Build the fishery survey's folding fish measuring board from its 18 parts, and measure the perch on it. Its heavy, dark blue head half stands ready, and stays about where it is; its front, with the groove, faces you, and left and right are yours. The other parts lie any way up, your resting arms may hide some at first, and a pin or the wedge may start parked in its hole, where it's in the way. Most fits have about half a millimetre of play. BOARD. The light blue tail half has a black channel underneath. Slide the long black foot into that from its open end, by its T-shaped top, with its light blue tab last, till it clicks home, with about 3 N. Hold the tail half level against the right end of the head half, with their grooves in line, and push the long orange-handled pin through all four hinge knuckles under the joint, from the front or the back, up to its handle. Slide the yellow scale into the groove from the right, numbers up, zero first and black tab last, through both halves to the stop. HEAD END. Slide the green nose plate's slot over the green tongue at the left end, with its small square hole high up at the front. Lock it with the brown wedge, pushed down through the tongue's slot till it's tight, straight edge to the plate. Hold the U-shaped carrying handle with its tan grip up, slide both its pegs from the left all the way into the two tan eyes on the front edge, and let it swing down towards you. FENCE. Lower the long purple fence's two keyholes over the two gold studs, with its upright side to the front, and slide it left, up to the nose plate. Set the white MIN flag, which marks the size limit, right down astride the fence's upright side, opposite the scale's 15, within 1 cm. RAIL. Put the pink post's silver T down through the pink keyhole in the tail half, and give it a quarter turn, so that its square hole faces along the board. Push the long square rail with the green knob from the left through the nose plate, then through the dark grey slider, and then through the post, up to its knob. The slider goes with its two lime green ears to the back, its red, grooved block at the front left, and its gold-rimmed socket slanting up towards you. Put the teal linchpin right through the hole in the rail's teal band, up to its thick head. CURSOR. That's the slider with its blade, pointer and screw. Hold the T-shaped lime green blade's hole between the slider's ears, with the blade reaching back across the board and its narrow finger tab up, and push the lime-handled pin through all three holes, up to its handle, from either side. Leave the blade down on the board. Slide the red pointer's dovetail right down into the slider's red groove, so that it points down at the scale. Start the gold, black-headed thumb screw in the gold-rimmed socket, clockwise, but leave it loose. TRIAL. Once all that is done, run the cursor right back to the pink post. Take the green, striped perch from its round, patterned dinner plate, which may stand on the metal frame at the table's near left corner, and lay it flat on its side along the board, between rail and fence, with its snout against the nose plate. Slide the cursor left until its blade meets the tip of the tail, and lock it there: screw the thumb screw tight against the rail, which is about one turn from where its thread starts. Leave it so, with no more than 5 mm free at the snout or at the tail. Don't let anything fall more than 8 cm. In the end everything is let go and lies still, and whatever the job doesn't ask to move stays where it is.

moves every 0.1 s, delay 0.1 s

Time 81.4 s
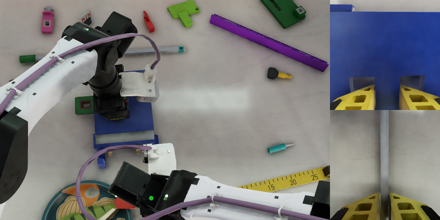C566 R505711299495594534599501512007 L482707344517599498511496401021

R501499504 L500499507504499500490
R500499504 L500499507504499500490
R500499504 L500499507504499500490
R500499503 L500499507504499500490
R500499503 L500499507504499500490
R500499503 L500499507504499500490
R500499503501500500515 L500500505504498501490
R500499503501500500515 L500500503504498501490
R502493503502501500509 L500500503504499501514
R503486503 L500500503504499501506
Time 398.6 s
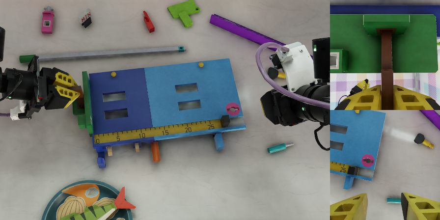C566 R559671334482587546594501535034 L463688344586549513485500599010

L500504500
L501508500499500502491
L500511500
L499512500
L498512500
L497511500
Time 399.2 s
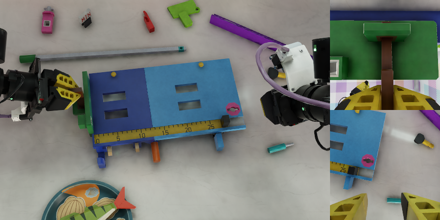C566 R559671334482587546594501535034 L463691344586550512485501599010

L497511500
L496511500
L496508500
L496506500
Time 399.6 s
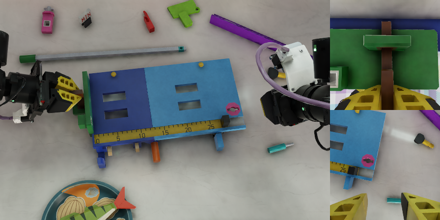C566 R559671334482587546594501535034 L463693344586550512485501599010

L496504500
L496504500
L496504500
L496504500
L497504500
L497504499
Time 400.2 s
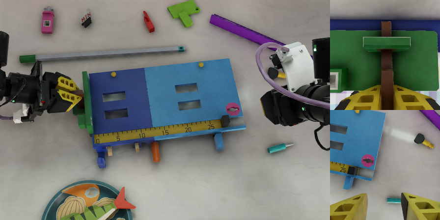C566 R559671334482587546594501535034 L463693344586550512485501599010

L498504499
L498504499
L499504499
L499503499
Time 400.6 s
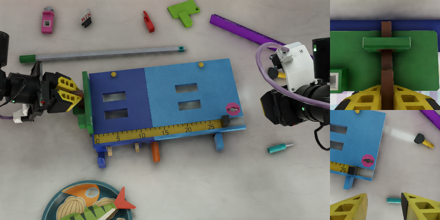C566 R559671334482587546594501535034 L463693344586550512486500599010

L499503500
L499503500
L499503500
L499503500
L499503500
L499503500
L499503500
L499502500
L499502500
hold
L499502500
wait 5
L499504499499499501491
L498507498499499503491
L498509498498498503491
L497510497497498504491
L497510497497498504491
L497510497497498504491
L497510497497498504491
L497510497497498504491
L497510497497498504491
L497510497497498504491
L497510497497498504491
L497510497497498504491
L497510497498498504491
L497510497498498504491
L497510497497498504491
L497510497497498504491
